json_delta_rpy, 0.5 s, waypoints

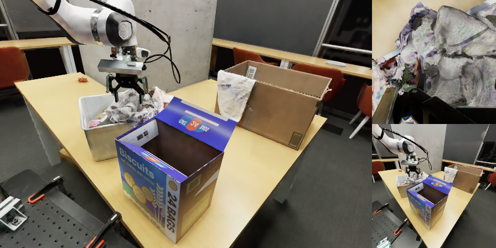R 651 117 209, -1 0 -100, -52 85 1, 88. Camera 170 -432 549, 74 44 -52, 54 -84 6

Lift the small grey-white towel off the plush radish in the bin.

{"arm": {"position": {"x": 2.5, "y": -0.7, "z": -30.2}, "rotation": {"roll": 0.0, "pitch": -0.8, "yaw": -0.4}}}
